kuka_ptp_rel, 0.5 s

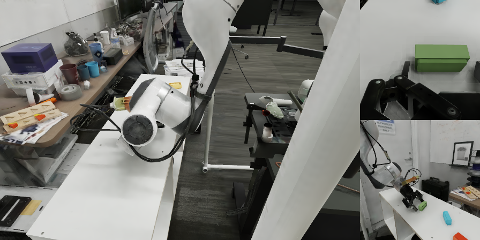R joints 19 53 3 -94 -67 116 -38, 635 65 8, 23 -77 -59, -95 -30 2, 88. Camera 417 652 497, 11 -79 -60, -99 -14 0

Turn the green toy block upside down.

PTP_REL {A1 -0.14, A2 -0.05, A3 0.20, A4 -0.22, A5 -0.55, A6 -0.17, A7 0.23}
GRIP(88.0)
